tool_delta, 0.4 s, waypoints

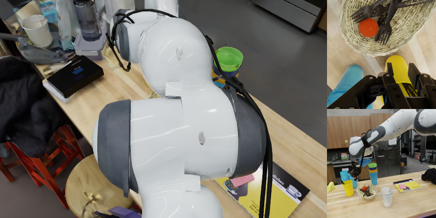R -20 653 699, -3 99 16, -98 0 -20, 29. Camera 813, -1 78 62, 100 1 0

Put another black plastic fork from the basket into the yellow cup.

R542483560493558524501
